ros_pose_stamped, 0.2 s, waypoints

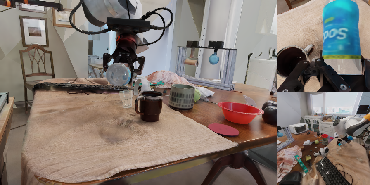R 432 -109 125, -32 -56 -77, -87 49 1, 60. Camera 211 -660 232, 45 86 -23, 89 -45 7
pose: {position: {x: 0.4318, y: -0.1093, z: 0.1253}, orientation: {x: 0.475, y: -0.811, z: 0.170, w: 0.296}}
gripper: {position: 0.0598}

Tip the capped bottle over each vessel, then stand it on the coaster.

pose: {position: {x: 0.4341, y: -0.1096, z: 0.1254}, orientation: {x: 0.475, y: -0.810, z: 0.169, w: 0.298}}
gripper: {position: 0.0195}
